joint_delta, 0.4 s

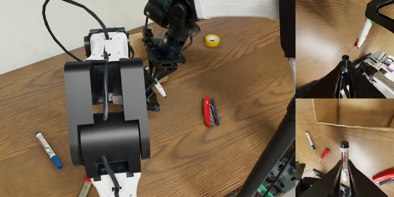R joints 21 115 94 -55 -20 24, 385 -35 124, 7 40 -91, -1 -92 -40, 14. L joints -24 107 83 -62 34 -22, 291 22 134, -18 -52 -84, 2 -85 52, 14. Camera -93 260 694, 56 -32 -76, -50 -87 0

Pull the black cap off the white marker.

R552494425507614526486 L538569560493362535486
